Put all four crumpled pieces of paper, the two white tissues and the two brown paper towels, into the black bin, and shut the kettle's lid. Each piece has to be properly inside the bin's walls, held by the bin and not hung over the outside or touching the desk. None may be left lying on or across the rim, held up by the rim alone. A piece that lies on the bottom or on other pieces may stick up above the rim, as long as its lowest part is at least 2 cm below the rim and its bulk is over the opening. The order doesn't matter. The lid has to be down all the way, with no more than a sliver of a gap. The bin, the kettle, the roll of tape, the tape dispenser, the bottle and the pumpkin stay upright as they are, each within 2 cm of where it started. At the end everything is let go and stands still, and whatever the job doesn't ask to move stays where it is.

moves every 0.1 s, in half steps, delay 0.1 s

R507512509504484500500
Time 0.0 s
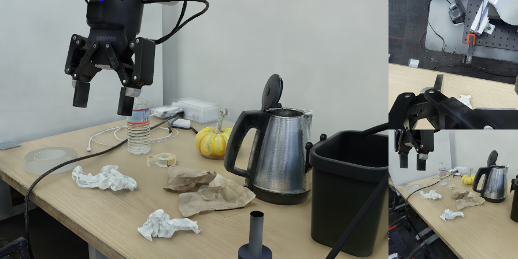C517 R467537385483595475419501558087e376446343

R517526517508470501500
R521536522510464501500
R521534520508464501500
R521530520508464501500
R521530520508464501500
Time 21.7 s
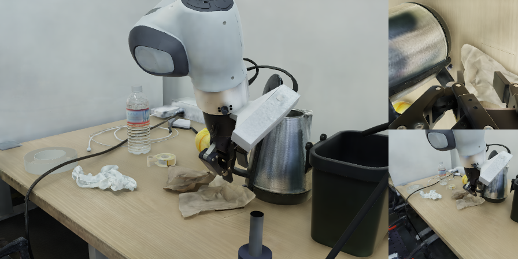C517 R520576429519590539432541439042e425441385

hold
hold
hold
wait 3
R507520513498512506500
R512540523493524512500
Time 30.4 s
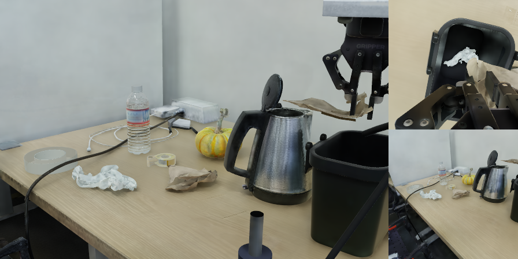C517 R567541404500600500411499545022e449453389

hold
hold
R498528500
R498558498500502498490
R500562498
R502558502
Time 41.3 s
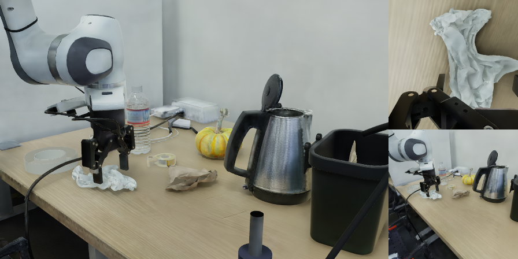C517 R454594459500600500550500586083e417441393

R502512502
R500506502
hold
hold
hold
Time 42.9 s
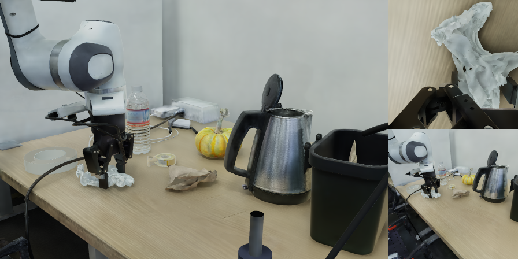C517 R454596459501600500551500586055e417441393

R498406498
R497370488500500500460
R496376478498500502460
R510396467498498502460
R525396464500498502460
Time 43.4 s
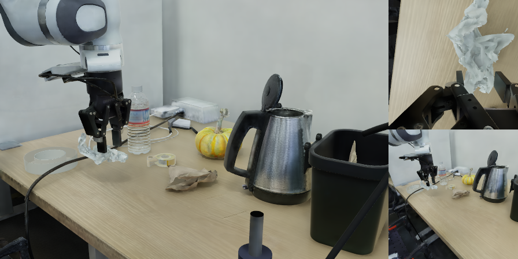C517 R454571457501600500551500586039e403437376

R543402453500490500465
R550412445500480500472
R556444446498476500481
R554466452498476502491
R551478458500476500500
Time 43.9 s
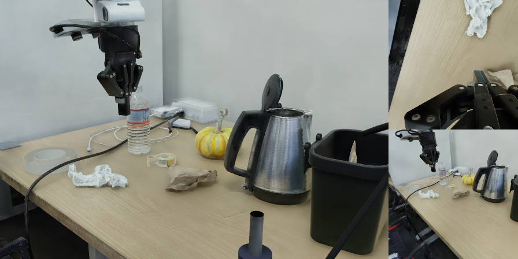C517 R466551445501600500538500593000e394437361

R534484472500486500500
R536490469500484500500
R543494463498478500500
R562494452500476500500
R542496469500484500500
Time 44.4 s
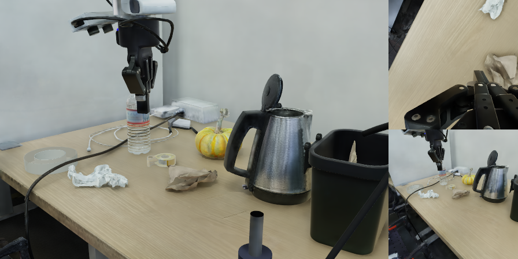C517 R477548436501600500520500598000e395437360

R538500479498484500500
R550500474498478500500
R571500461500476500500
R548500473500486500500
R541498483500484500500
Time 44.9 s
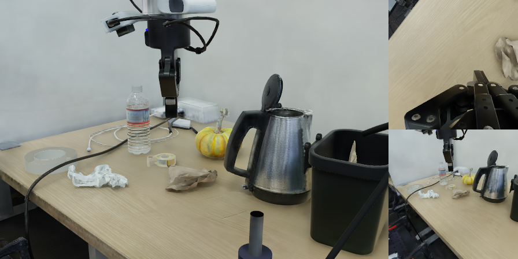C517 R491548428500600500503500600000e400437363

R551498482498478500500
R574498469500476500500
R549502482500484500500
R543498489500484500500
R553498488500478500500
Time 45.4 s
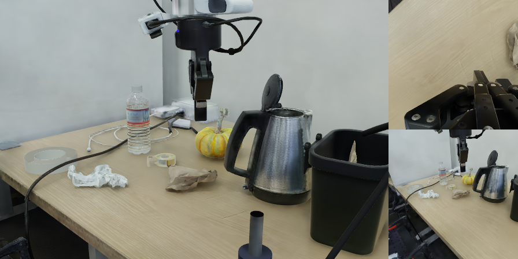C517 R503547423501600500486500599000e407437367

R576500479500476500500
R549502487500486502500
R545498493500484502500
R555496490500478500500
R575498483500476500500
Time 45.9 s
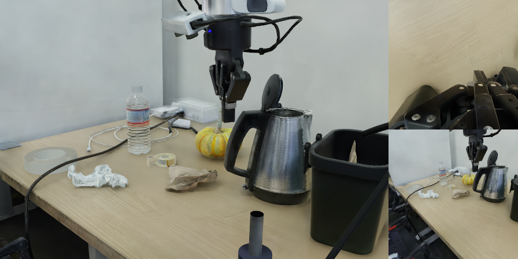C517 R517547420501600500468501595000e414437373

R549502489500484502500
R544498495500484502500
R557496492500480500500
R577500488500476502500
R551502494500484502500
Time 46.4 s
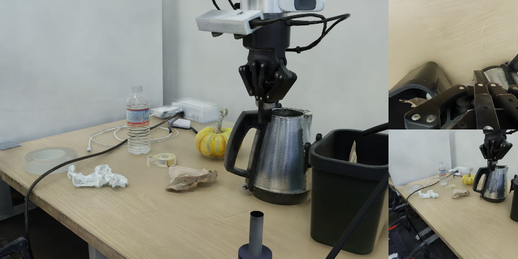C517 R533547416501600499451501587000e424440380

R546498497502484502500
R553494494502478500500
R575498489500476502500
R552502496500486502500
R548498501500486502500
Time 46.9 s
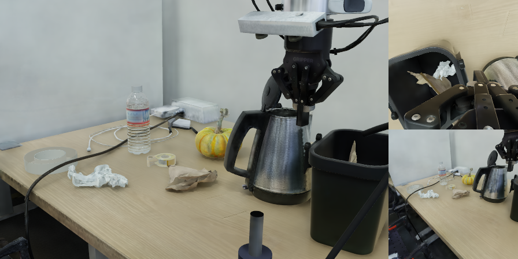C517 R548548414501600499437501578000e435445387

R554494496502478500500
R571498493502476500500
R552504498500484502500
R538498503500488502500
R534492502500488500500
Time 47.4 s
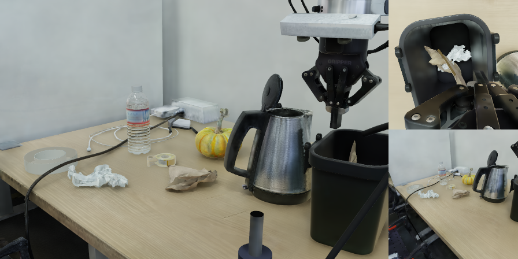C517 R561548414501600499425501566000e446452391

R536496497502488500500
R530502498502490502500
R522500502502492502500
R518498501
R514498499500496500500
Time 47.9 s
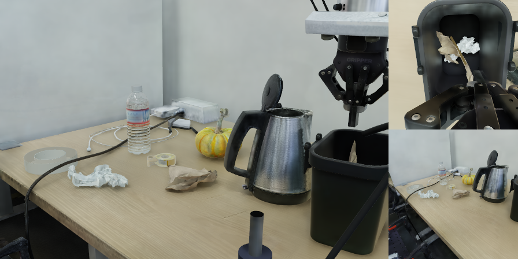C517 R568547414500600500420500560000e451456393

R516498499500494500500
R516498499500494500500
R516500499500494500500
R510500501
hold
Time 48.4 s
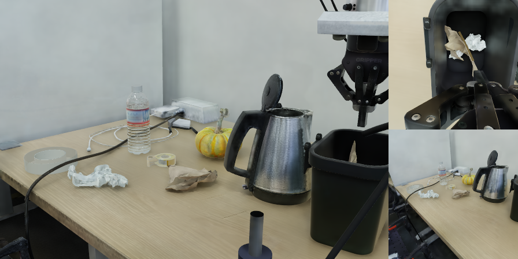C517 R572548413501600499417501556000e454458393

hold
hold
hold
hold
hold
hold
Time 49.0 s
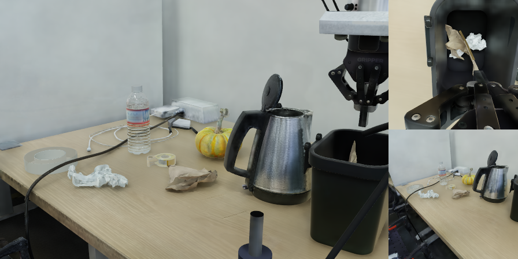C517 R572547414501600500417501556000e454458393

R470500500500508500514
R440500502500518500507
R418498502500520500505
R442498502500514498500
R450502498500514498508
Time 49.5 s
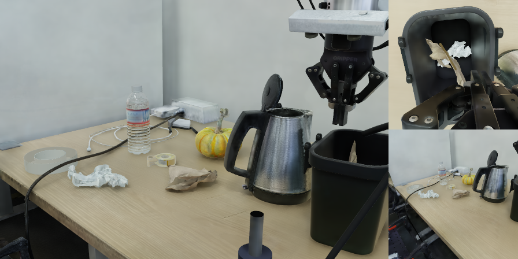C517 R561547415500600500423500564007e446452391

R444506500498518500507
R423502504498520500506
R444498502498514498500
R448500498498514498507
R442504500498518500507
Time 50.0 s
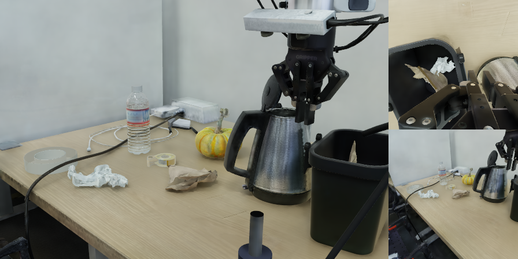C517 R547547415500600500433500575015e434444387

R425502509500518498506
R444500504500512498500
R448502500500514498508
R443504506498518500508
R425502515498520498507
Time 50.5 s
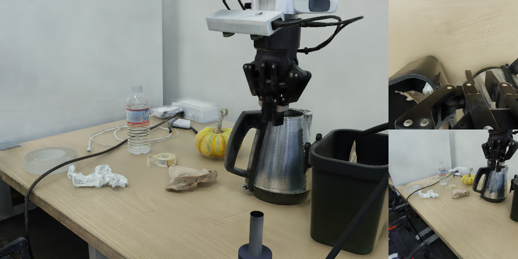C517 R532547417500600500445500584025e425440380

R445500508500514498500
R450502504500514498507
R443504508500518500507
R427502517498518498507
R447498512500514498500
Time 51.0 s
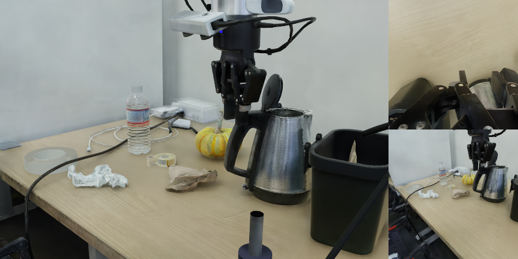C517 R516547420500600500459500591037e415437372

R451502511500514498507
R445504516500518500507
R426502523498520500506
R449500512500514498500
R453502513500512498507
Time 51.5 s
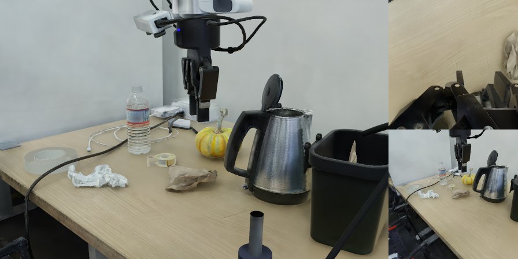C517 R501547424500600500473500596044e406437366

R446504520500518500507
R430502531500520500507
R450500520500514500500
R454500521500514500508
R448502530500518500508
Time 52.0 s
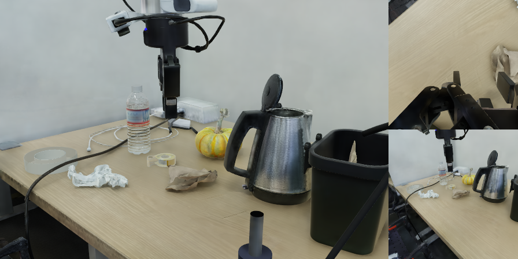C517 R488547430500600500486500599051e399437362

R433502541500518498506
R452500527500514498500
R460502527500514500507
R455504537500518500507
R440506550500520500505
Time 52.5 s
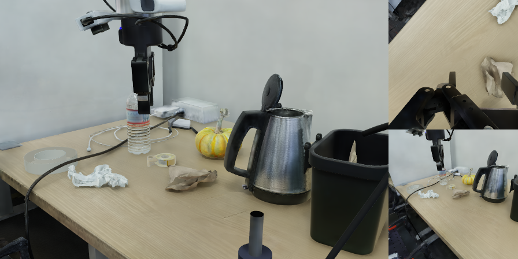C517 R476547438501600500501500600063e394438360

R458506533500514500500
R464510527502514500507
R456516533502518500507
R440522548500520498508
R459518535500514500500
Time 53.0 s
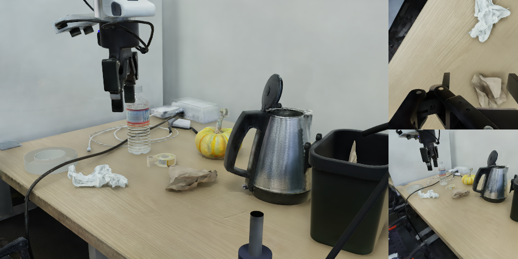C517 R463550448500600500517500599072e393437362

R472528528500514500508
R470540528500518500507
R457550537500518498507
R468536528502512500500
R487532513502512500507
